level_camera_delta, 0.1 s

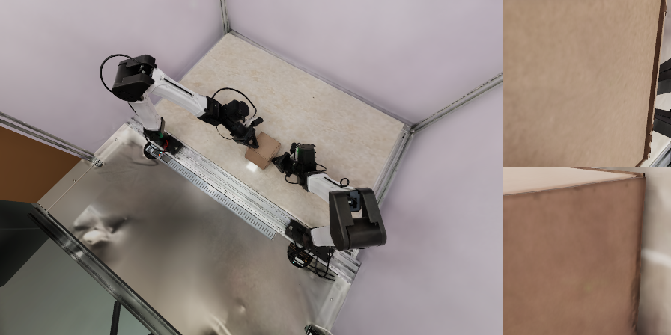R 100 784 276, -61 63 48, 51 78 -37, 0. L 17 740 328, 67 64 -38, 53 -77 -36, 0. Camera 819, 0 96 30, 100 0 0

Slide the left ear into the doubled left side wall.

R496494495501502500500 L496511499501502502500
